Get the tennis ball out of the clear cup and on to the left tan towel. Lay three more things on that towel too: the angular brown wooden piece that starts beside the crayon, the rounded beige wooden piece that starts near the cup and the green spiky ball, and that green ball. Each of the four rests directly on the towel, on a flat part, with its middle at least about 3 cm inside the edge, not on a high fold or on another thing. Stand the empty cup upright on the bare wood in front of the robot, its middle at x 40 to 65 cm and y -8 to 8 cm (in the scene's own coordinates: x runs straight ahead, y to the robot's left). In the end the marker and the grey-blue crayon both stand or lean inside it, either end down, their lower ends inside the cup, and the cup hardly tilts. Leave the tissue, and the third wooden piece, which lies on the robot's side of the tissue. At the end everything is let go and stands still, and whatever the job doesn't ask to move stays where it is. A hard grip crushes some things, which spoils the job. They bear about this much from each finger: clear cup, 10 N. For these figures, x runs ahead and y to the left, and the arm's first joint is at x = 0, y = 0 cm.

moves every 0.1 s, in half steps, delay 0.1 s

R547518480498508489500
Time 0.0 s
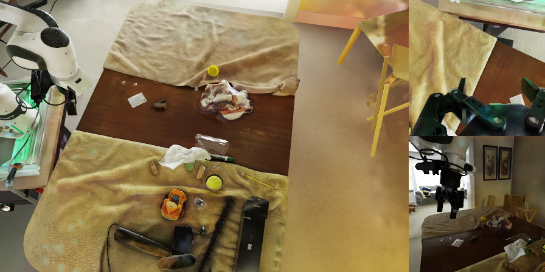C563 R379735404477597502480494598089e281634420

R592538462496514479500
R629556443495522470500
R648568432497526469500
R659572430497528469500
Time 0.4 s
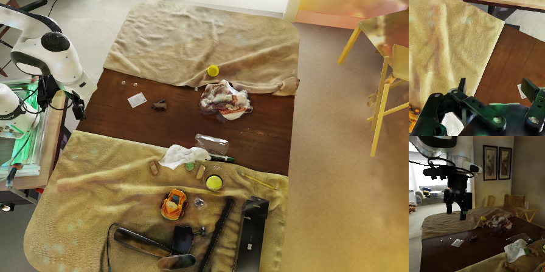C563 R391739400490599501484497599089e286634420

R666570430497528469500
R670568429496528467500
R672566428496530467500
R672566428496530467500
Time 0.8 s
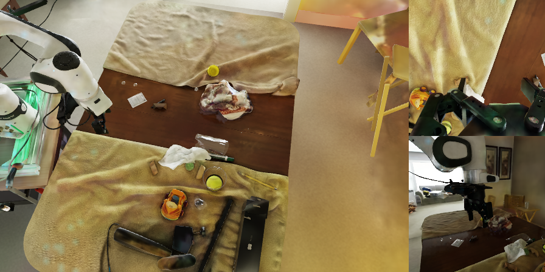C563 R412749390508600499496501600089e302634419

R673566426496530467500
R674568425495528465500
R675568422497528464500
R677570421497528464500
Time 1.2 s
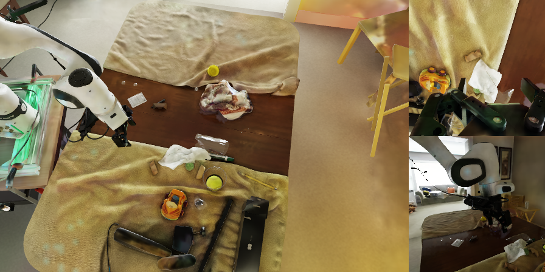C563 R434758381525597495509503600089e321639417

R678570422497528464500
R681572423494526464500
R681572423494524464500
R675574429496522467500
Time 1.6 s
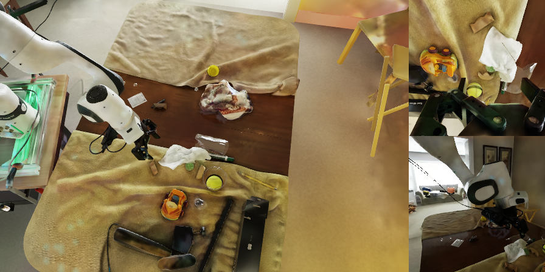C563 R456767371541591488523502597089e339649415

R668572433497518469500
R656570441498514473500
R647568444498510478500
R611548459499506484500
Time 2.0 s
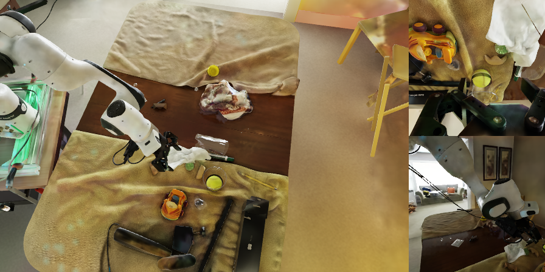C563 R476777363551585483530501595089e355664411

R579526472499504487500
R552508482501504490500
R535496488502504492500
R525490491503504493500
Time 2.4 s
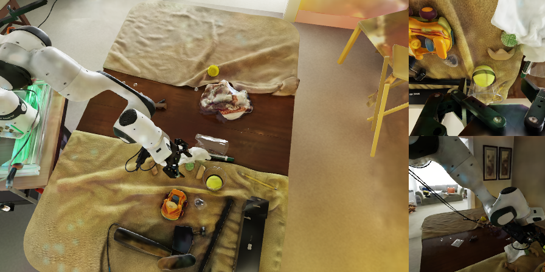C563 R485783360553582481530502595089e361674408

R522492493503504493500
R516496495
R510502496
R505504497
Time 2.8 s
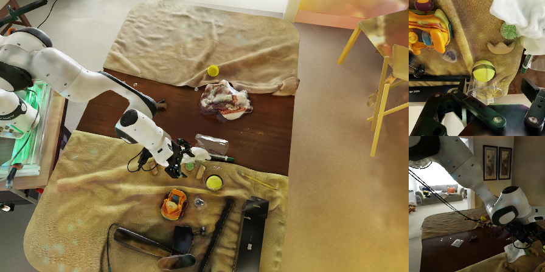C563 R487782359555581482532500595089e362675408

hold
hold
hold
hold
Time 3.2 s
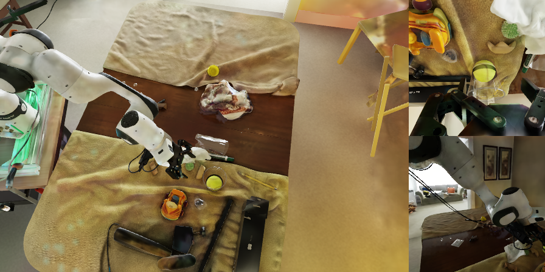C563 R488782358556581482532499595089e362677407

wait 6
R515528493
R533558484
R553584476499500503500
R570602468500500504500
R580588467
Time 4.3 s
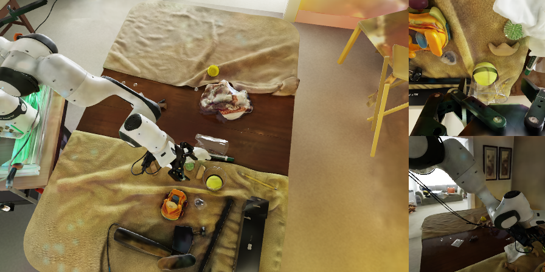C563 R491788357556581482533499595089e365682406

R588566464
R585538466
R580518469
R567510475
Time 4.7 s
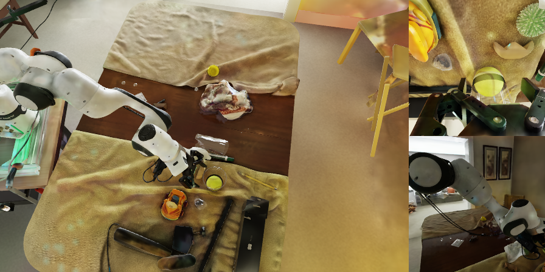C563 R500797353555582482533498594089e369698404

R556506477
R539508483
R525508487
R513510490
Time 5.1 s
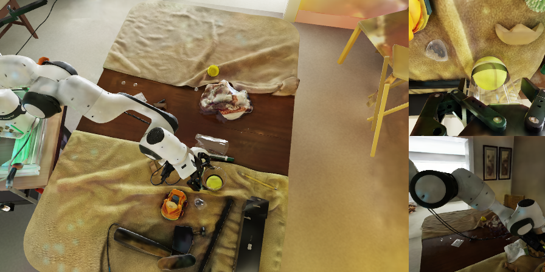C563 R508797351556581483533497594089e371708403

R506508491496500505500
R503508493497500507500
R501504494
hold
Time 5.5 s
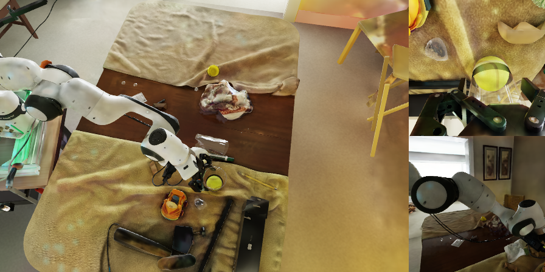C563 R508798350555582482533499594089e371711403

hold
hold
hold
hold
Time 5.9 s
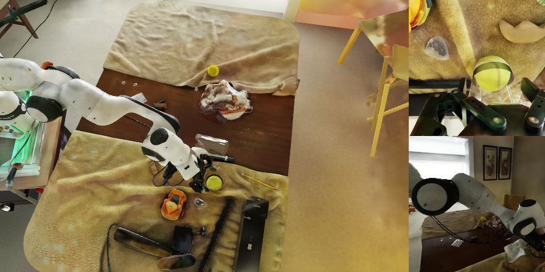C563 R509798350554582482533500594089e371713402

hold
R498498501500500500490
R498498501500500500490
R498498501500500500492
hold
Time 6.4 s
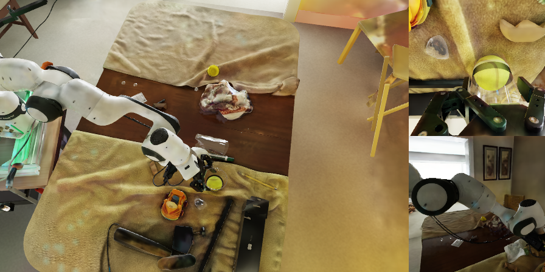C563 R509798350554582482533500594079e371713402

R495484503
R495466503
R485436507
R478408509
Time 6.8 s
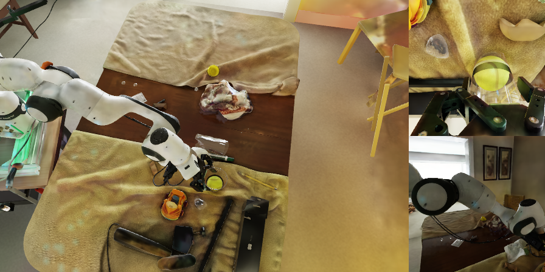C563 R509797350554582481533500595079e371711403

R465388512
R456378516
R456410516
R458446516
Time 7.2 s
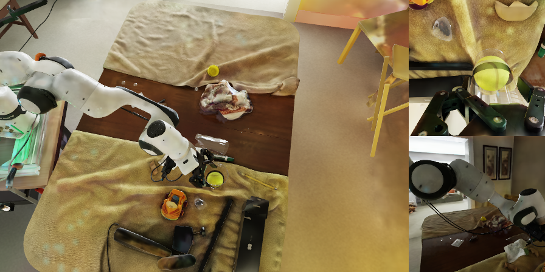C563 R509783350555581481534499594079e370701404

R465480515
R471498511
R478500509
R484494508
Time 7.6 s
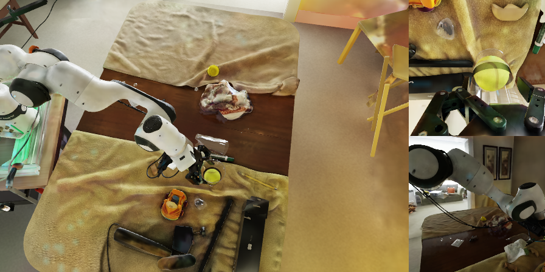C563 R506779351554582481534499594079e368693405

R487492506
R489496505
R490502504
R495506503
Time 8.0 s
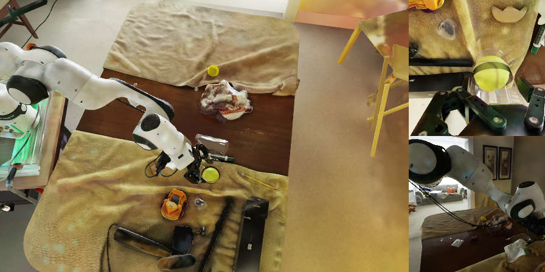C563 R504777352554582481533500594079e368690405

R499506503
R504504502
R506502501
R507500500
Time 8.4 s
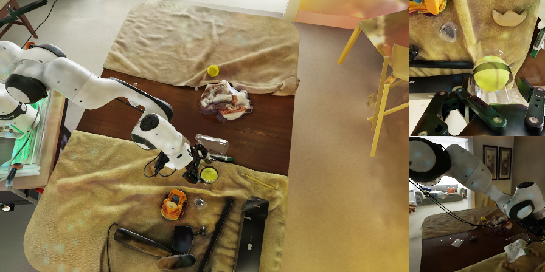C563 R503778352554582481533500594079e367689406

R506500499
R506500499
R505500497
R505500497
R505500497
R486496549502494499500
R467492598502486499500
R443490644500480500500
R421488669499478503500
R405484677500478504500
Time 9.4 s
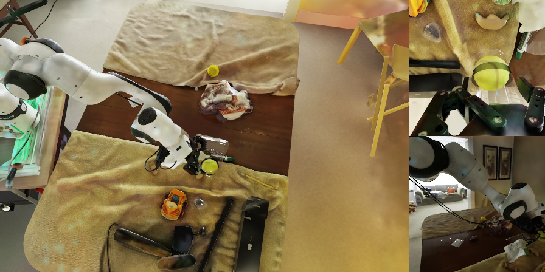C563 R503778364557581485526499596079e366684409

R395482676500478507500
R389482670500478507500
R386484665500478507500
R388488664499478506500
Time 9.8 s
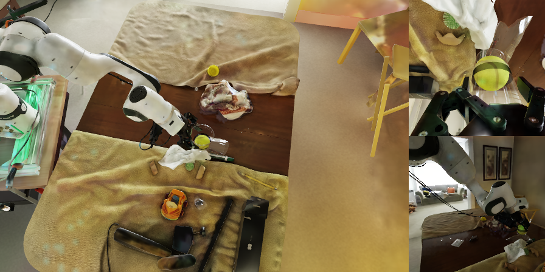C563 R495776391558581492515499599079e361672417

R388490661499478506500
R392492659498476504500
R394494660498476504500
R397496656485474507500
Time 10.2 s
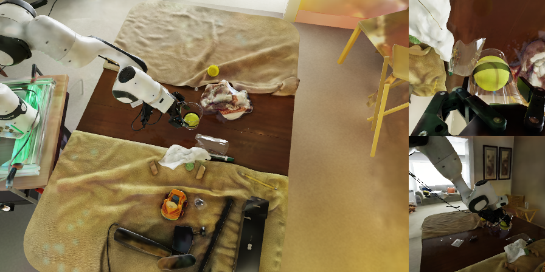C563 R483775417558581499503499600079e355663425

R401498648475474509500
R423496604475482506500
R430498600471484506500
R446498562477490505500
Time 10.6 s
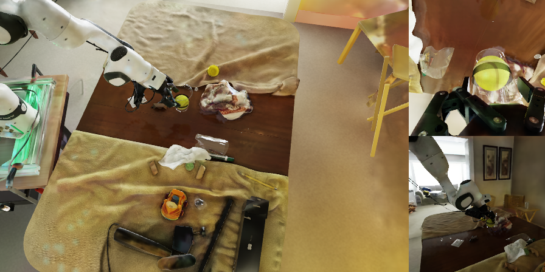C563 R473776440556583499489508599079e348658440

R441504572469488507500
R453506553476492508500
R444514580468488508500
R438520605460482511500
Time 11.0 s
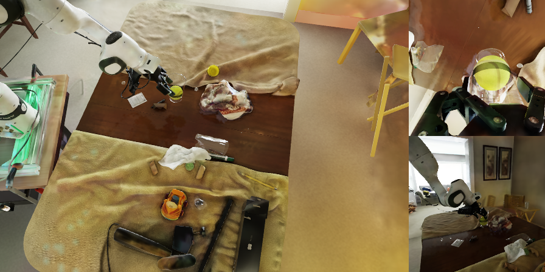C563 R466775452555583493481521596079e341657455

R430526626449478513500
R428528641444476512500
R432528641441476508500
R442524635439476505500
